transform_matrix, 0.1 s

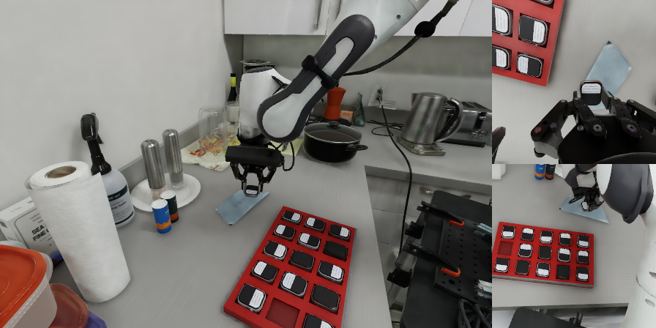R 617 172 74, 4 -2 -100, 86 50 2, 40. Camera 248 645 483, 56 -67 -48, -76 -65 2
matrix: -0.503 0.863 0.037 0.617 0.863 0.504 -0.021 0.172 -0.037 0.021 -0.999 0.074; gripper: 0.040

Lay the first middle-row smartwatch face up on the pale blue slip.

matrix: -0.351 0.936 -0.001 0.644 0.936 0.351 -0.001 0.151 -0.001 -0.002 -1.000 0.061; gripper: 0.000
